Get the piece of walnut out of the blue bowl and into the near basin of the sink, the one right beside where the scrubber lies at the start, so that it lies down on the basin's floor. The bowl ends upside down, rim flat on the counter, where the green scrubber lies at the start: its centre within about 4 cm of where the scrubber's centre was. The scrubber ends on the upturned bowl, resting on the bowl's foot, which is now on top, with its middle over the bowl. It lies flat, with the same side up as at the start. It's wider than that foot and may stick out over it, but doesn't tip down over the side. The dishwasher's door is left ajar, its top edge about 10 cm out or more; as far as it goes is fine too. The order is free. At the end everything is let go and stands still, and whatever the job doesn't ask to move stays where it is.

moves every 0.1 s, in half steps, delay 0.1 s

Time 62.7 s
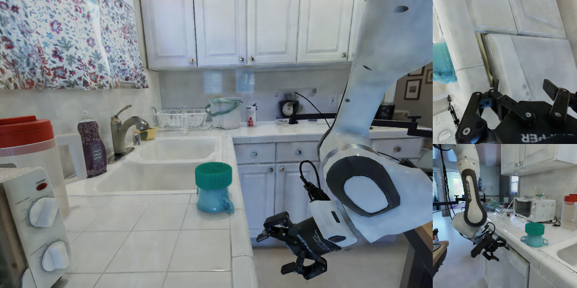C515 R527603354433565535558576471088e588447321

R458542501
R462542499
R464540499
R470540497
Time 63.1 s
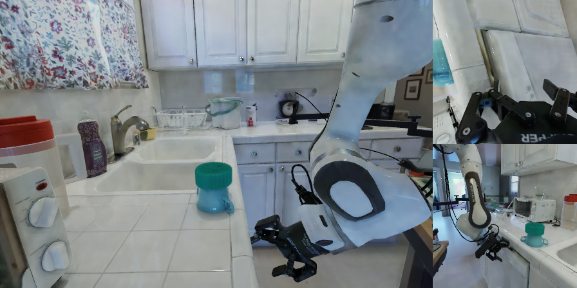C515 R523606354433565535558576470088e586450321

R472538496
R475536496
R478532494
R484528495
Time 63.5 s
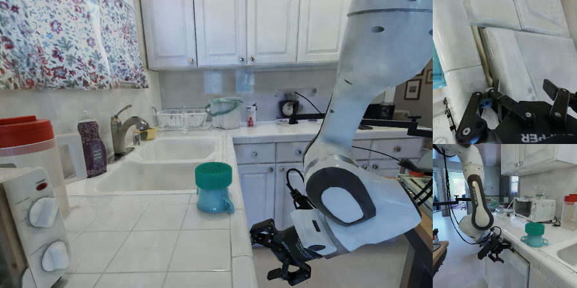C515 R521608355433565535558576471087e584453321

R488524494
R491522494
R492520493
R492520493
